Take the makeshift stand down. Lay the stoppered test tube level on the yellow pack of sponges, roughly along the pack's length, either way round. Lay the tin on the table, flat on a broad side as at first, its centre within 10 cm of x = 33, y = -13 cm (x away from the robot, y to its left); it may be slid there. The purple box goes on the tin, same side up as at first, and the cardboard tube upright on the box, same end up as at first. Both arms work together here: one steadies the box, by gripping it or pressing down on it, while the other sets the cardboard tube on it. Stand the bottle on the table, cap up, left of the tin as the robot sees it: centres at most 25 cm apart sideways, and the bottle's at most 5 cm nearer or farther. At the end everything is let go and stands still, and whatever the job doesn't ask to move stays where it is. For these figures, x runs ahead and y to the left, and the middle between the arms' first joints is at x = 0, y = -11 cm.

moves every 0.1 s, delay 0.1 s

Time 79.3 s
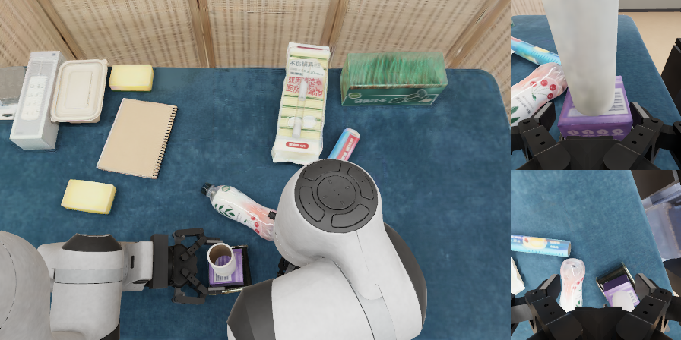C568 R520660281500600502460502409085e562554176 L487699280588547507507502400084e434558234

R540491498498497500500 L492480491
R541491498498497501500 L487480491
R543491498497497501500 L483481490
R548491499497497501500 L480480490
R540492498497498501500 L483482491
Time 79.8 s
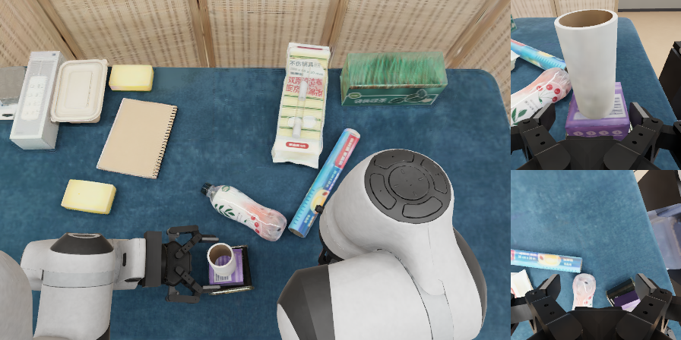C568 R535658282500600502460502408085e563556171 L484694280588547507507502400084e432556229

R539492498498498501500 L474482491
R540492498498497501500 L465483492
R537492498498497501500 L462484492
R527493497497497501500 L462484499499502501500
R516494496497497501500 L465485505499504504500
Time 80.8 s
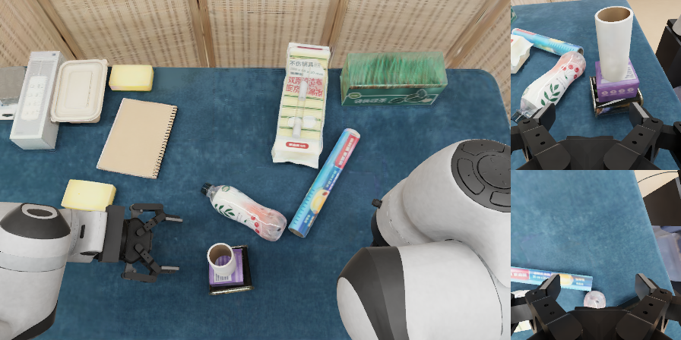C568 R551656283500600501461501408085e563557169 L466688290580560501497506400084e428553222

R503495499 L516501531501512518500
R502497500 L517505530501512519500
L523508531502514522500
L530508531503515524500
R498501500 L537509527503515524500
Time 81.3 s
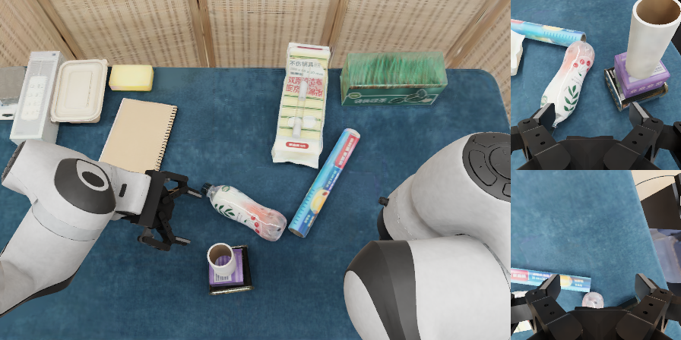C568 R552655283500600500462500408085e563557168 L473687302563577493478509403084e433554224

R498501500 L540509523503514523500
R498501500 L529508516502509517500
R498501500 L525508513502507515500
R498501500 L520507511502506514500
R498501500 L519506510502506514500
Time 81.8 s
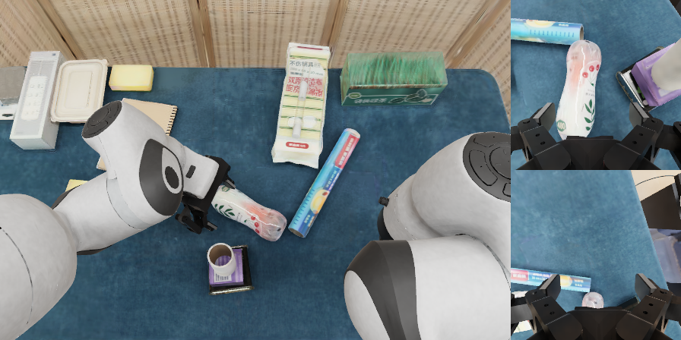C568 R552655283500600500462500408085e563557168 L486689308542590488461506408084e439556229

R498501500 L519504509502505512500
L514503507502503509500
L510503507502502508500
L507503507501502507500
L507503507501502507500
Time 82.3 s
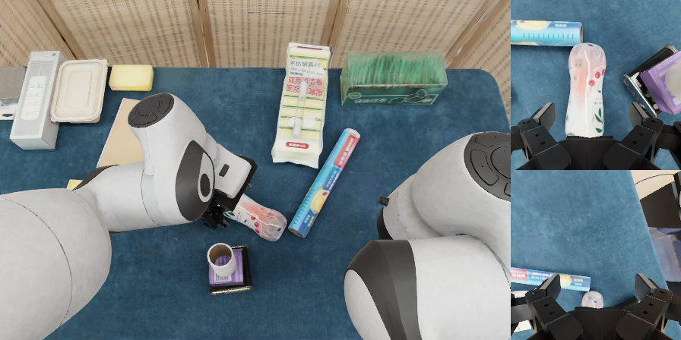C568 R552655283499600500461500408085e563557168 L493691309531594487454503411084e442558231

L508502507501502507500
L509502506501502507500
L509501505501502507500
L507501505501501506500
L504501504501500505500
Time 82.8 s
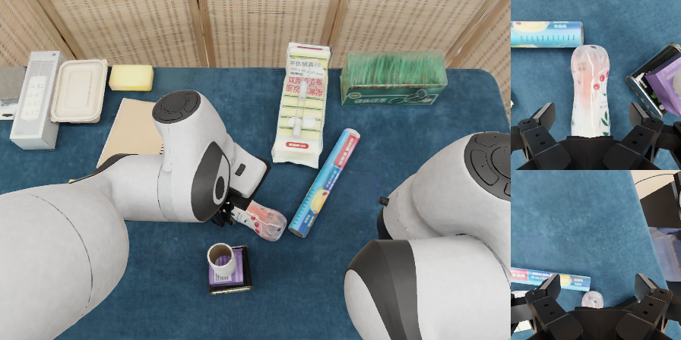C568 R552655283499600500461500408085e563557168 L496691311524596487450501413084e444559233

L501500504501499503500
L498500504500499503500
L497500504
L497500504
L497500504
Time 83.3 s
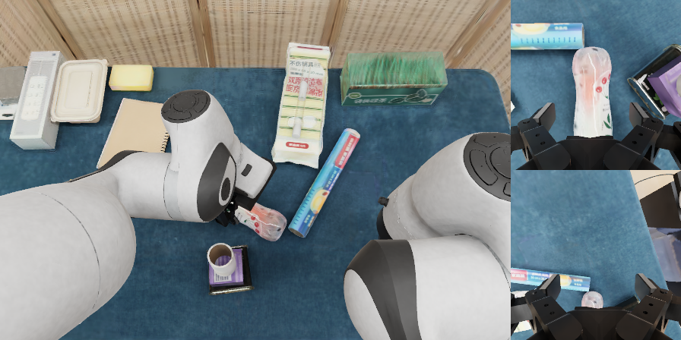C568 R552655283499600500461499408085e563557169 L498692311523597487449501414084e445559234

L498499503
L498499502
hold
hold
hold
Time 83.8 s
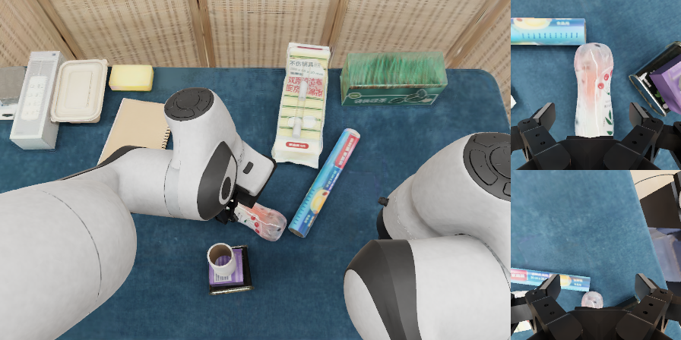C568 R552655283499600500462499408085e563557169 L497692312521597488450500413084e445559234

hold
hold
hold
hold
hold
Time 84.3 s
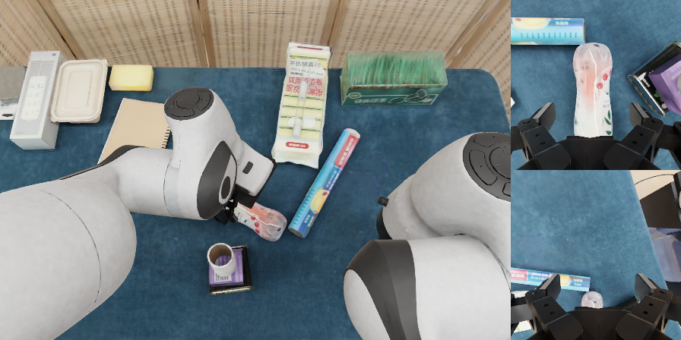C568 R552655283499600500462499408085e563557169 L497692312521597487450499413084e445560235

L502510499
L503521499
L503533499
L503542501
L503546502
L504546503
L505538503502500498500
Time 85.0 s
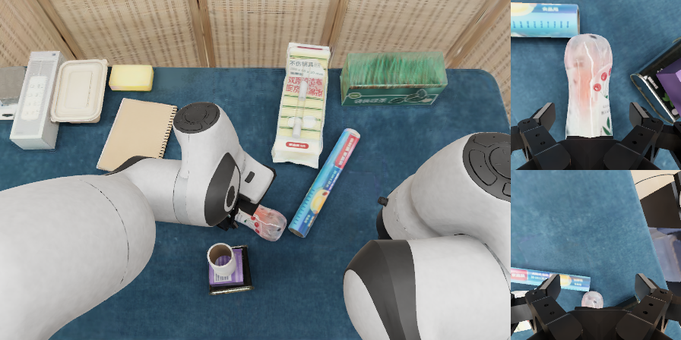C568 R552655283499600500462500408085e563557169 L496703310519597486451497413084e448563240

L506530504502500497500
L506520504502501497500
L506512505502501496500
L506506505502500496500
L505503504503500496500
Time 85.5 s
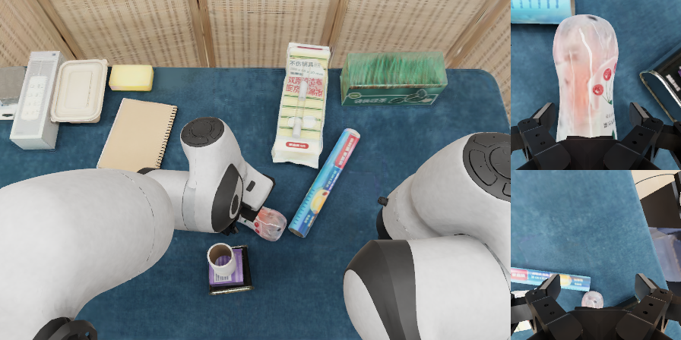C568 R552655283499600500462500408085e563557169 L497713310518597486450497413084e450568247

L504502503503500497500
L504502503502500497500
L503501502502500497460
L503501502502500497460
L503501502502500497460
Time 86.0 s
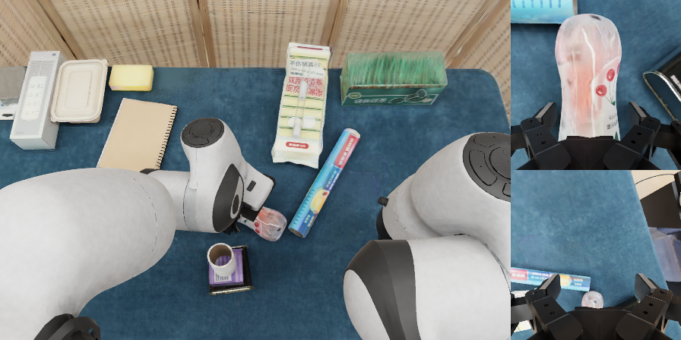C568 R552655283499600500462500408085e563557169 L497713311519597487450498413076e450569247

L502501501501500498460
L500501500501500498460
L500501499501500499460
L500502499501500499460
L500502499501501500460
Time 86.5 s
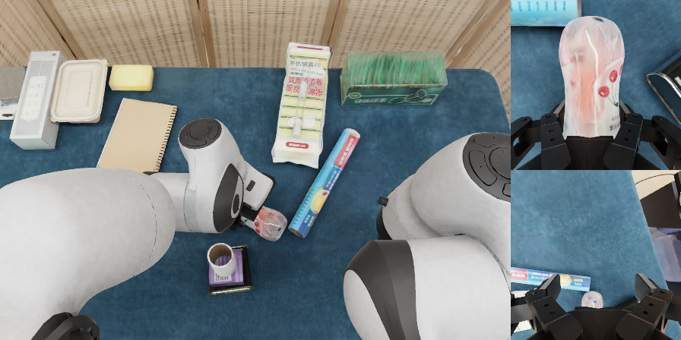C568 R552655283499600500462500408085e563557169 L498713312521597488451500413052e450569247

L499501499500500500460
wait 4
L496485501
L493468502
L490453504
L488437505
L490443505
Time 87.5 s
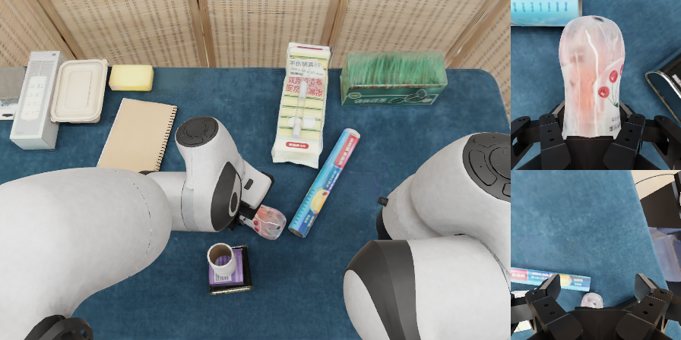C568 R552655283499600500462500408085e563557169 L497711312522597488451500413051e449568246

L491455502
L493470499
L494481496
L494485496
L495485497
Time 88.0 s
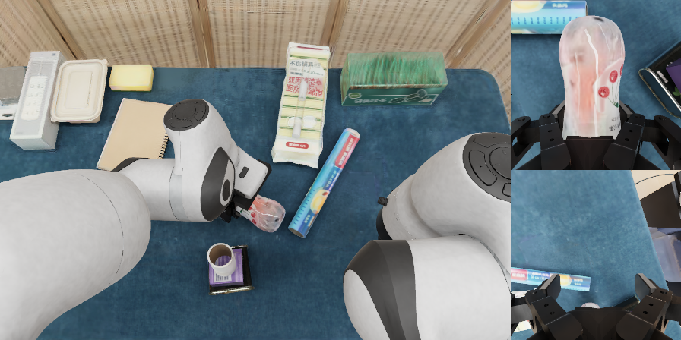C568 R552655283499600500462500408085e563557169 L496702314523597488450501413051e446563241

L496484498
L498486499
L499491499
L500497499
L501502499
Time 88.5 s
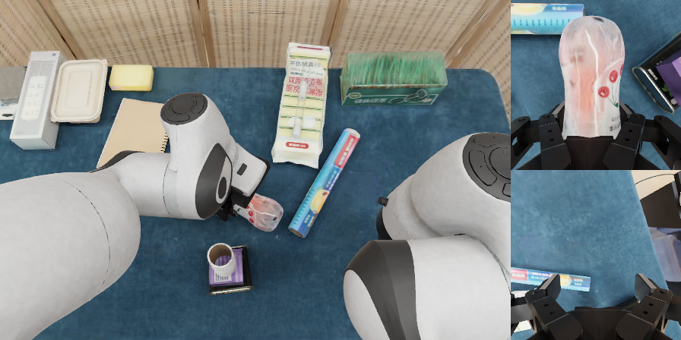C568 R552655283499600500462500408085e563557169 L494697313521597488451500413051e445561238

L501504499
L502504500
L502503502
L502502503
L501502503
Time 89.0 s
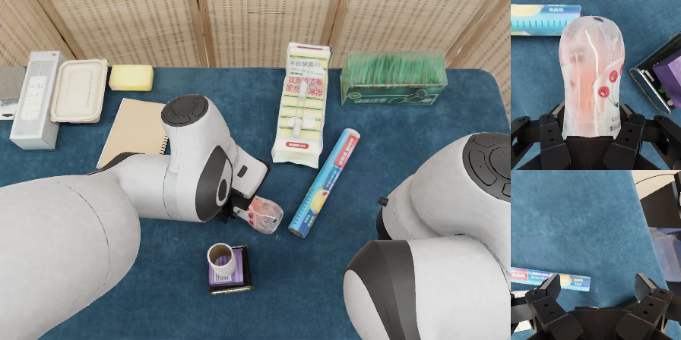C568 R552655283499600500462500408085e563557169 L494697312521597488450499413051e445561237

L501502503
L498500503502497502490
L494498503503495505490
L487493502505489510490
L482488499507485514490
L478483496508482516490
L476480493508481517490
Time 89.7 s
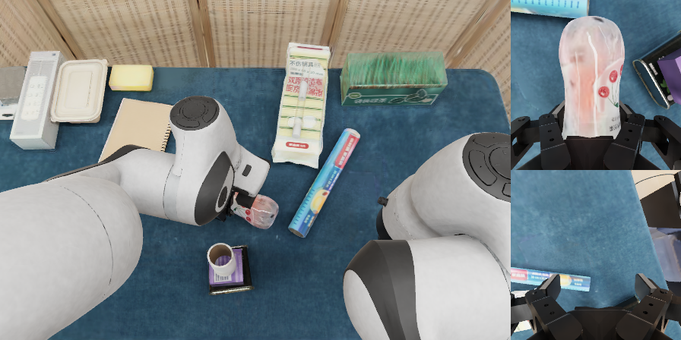C568 R552655283499600500462500408085e563557169 L491697314511599493460498408051e446561236

L475478491507480517490
L474479490506480517490
L472480488504480518490
L472481487503480519490
L472482487502480519490
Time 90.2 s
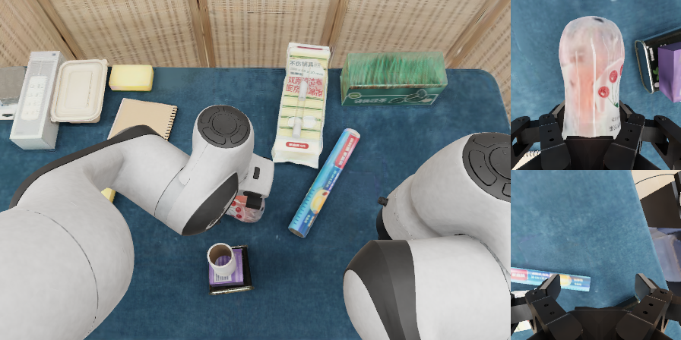C568 R552655283499600500462500408085e563557169 L482691313487599501485499401051e446558230

L473482488501480519490
L474483490500480519490
L475483491499480520490
L475485491498481520490
L476487491497481520490
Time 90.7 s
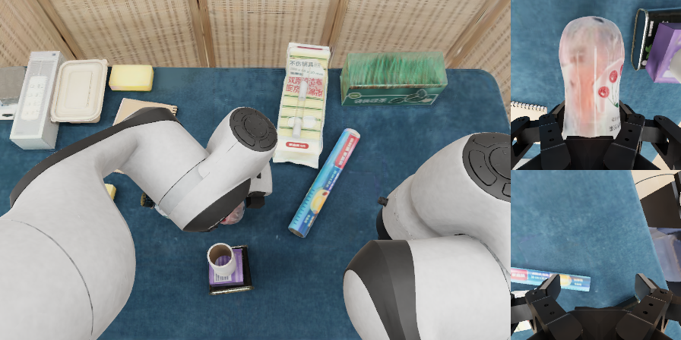C568 R552655283499600500462500408085e563557169 L472686307464593494512499401051e446557227

L477491491496481520490
L477494491494481520490
L477497490493481521490
L477498489492481520490
L478500488490481520490
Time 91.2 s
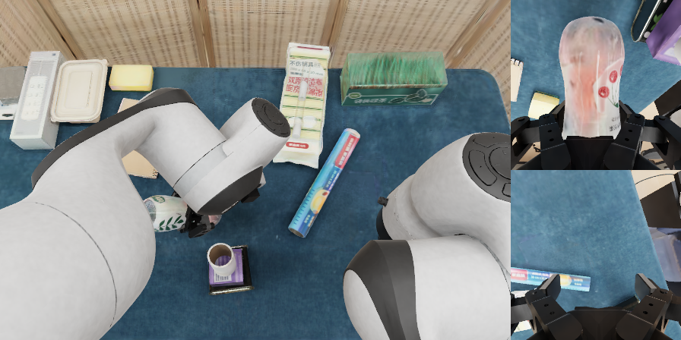C568 R552655283499600500462500408085e563557169 L462683301447582479537500407051e449559231

L479501486489480519490
L481502483488480518490
L482504481486479517490
L483505479485479516490
L483506478484478515490
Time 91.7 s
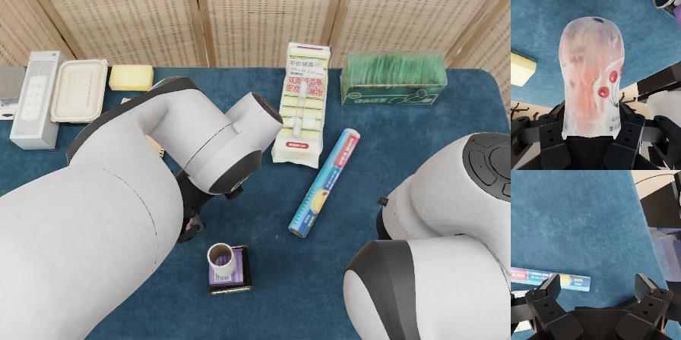C568 R552655283499600500462500408085e563557169 L453683295437564457558501418051e454565240

L483508478483478514490
L482509477482478513490
L482511477481477512490
L483511477481478511490
L490509483485483508490
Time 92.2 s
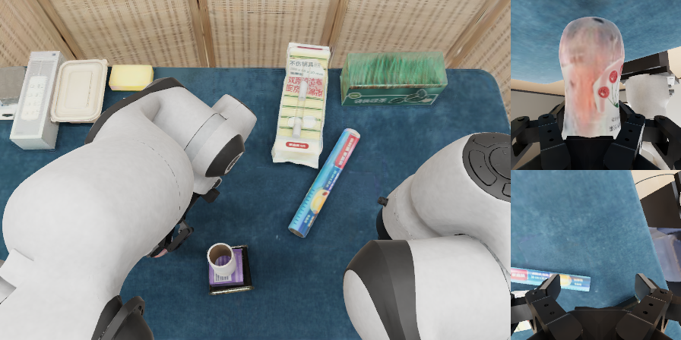C568 R552655283499600500462500408085e563557169 L444686286441544432576501435051e458574250

L493508485487485507490
L496507487488487505490
L497505487488487505490
L499506490490490503490
L501507493492492501490
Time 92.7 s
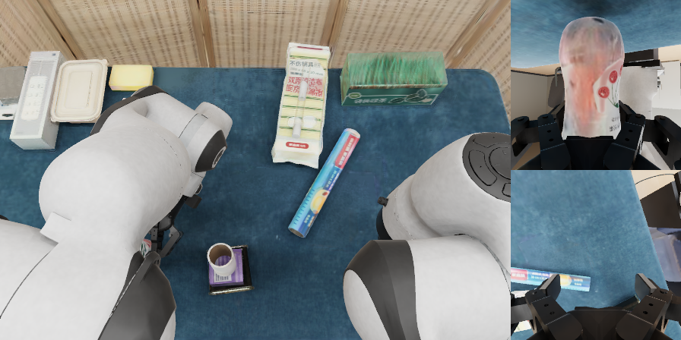C568 R552655283499600500462500408085e563557169 L439690282449530419585502448051e458582258

L503507495493494500490
L505506495494495500490
L505506495494495499490
L505507495495496499490
L505505496495496499490
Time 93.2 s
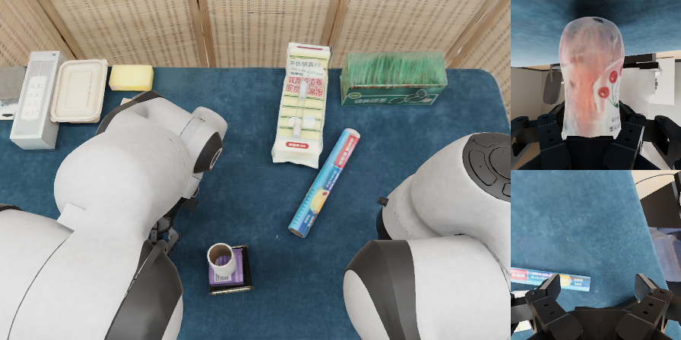C568 R552655283499600500462500408085e563557169 L438694281451527417587503450051e459585261

L504502496495496499490
L505501496496496499490
L505499496496496498490
L505499496496496498490
L504499496496496498490
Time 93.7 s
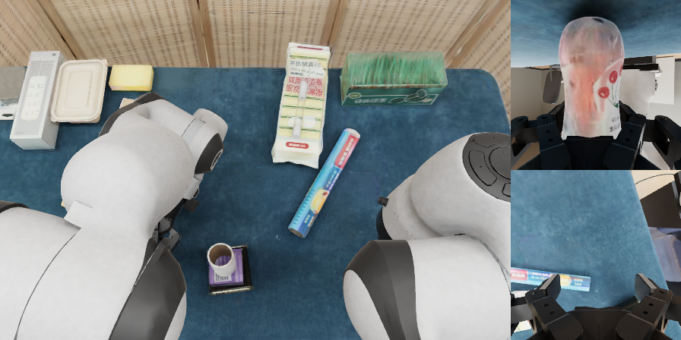C568 R552655283499600500462500408085e563557169 L439695281451526417587503450051e459587261

L503498496496497498490
L502499497496498499490
L502499498497499499490
hold
hold
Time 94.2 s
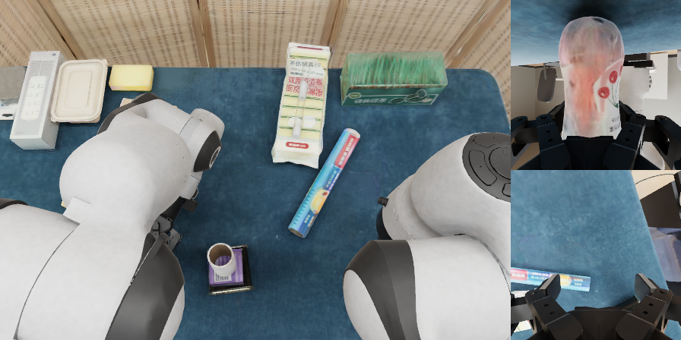C568 R552655283499600500462500408085e563557169 L439695280455524414589501453051e459588262

hold
hold
hold
hold
L499500500500500500534
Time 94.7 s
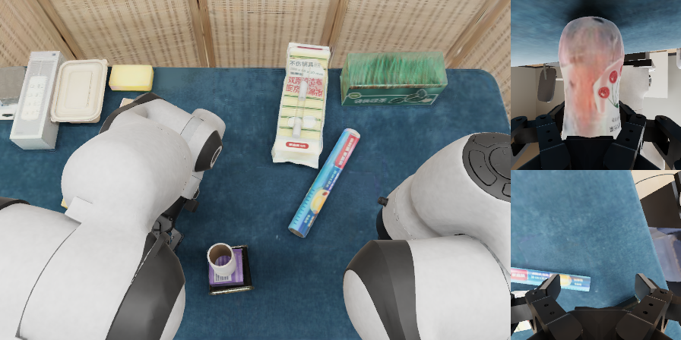C568 R552655283499600500462500408085e563557169 L440695280455524414588500453051e459588263

L499500500500500500534
L499500500500500500534
L499500500501500500526
L499503501502501499517
L499504501502501499508
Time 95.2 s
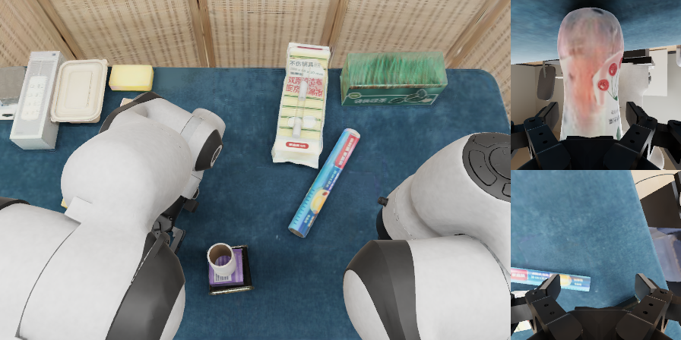C568 R552655283499600500462500408085e563557169 L440694280455522414589500454081e459588263

L498504501
L498504501
L498504500
L498503499
L498501499
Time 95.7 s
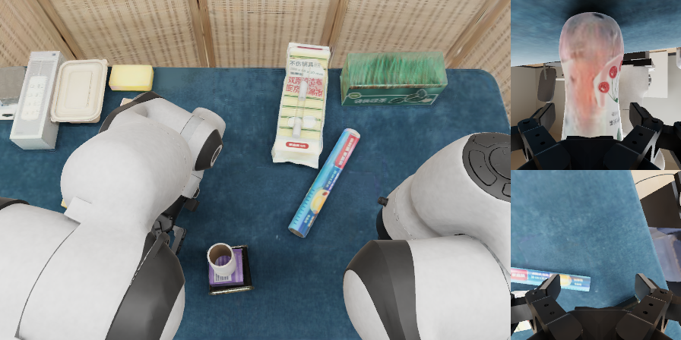C568 R552655283499600500462500408085e563557169 L440694280455524414588500453085e459588263

L498500498
L498500498
L502498504
L506496512
L512489523
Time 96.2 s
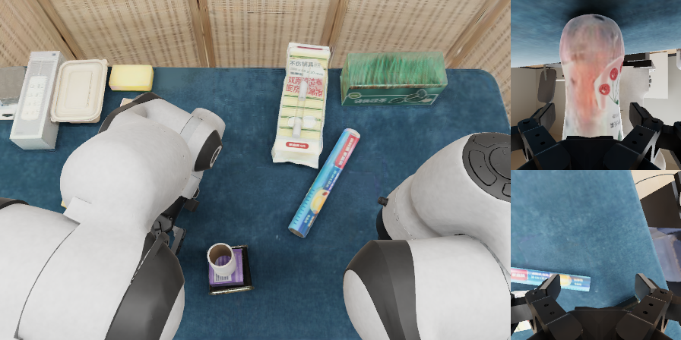C568 R552655283499600500462500408085e563557169 L440695280455524414588499453085e459588263

L518482534
L519480535
L522471539
L523463541497500502500
L521464537497500502500
